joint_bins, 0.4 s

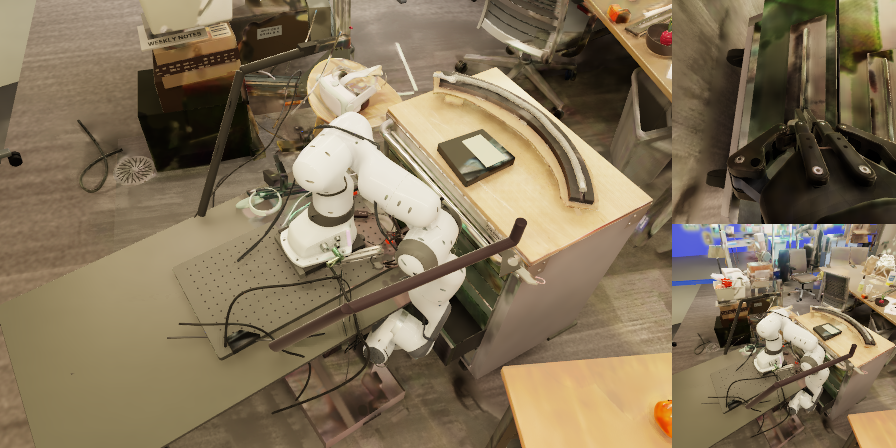R joints -64 99 -6 -97 86 110 -96, 109 211 -473, -55 71 -44, -8 47 88, 7. Camera 895 -504 1239, -54 31 -78, 50 87 0

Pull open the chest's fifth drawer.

113 131 122 129 116 127 122 0
